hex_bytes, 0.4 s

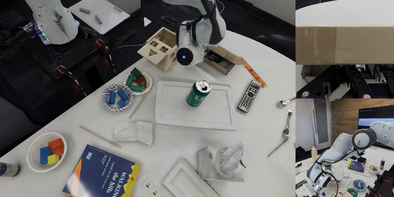R 332 675 638, 54 56 63, 75 0 -66, 27. Camera 728, 1 89 45, 100 -1 0

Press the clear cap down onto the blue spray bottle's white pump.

8108027FD7F880F7F6FFF
